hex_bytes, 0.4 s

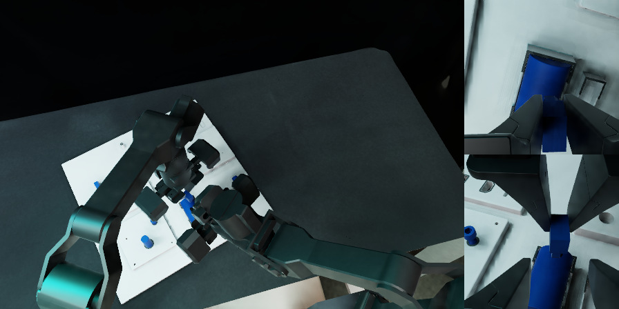R -77 704 266, -62 55 56, 66 -1 75, 30. L -115 718 300, 1 100 -1, 67 0 74, 9. Camera 807, -1 88 48, 100 2 0

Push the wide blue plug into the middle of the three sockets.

8057FF7FF800800800A6E9A27218887DA7848E0FFF
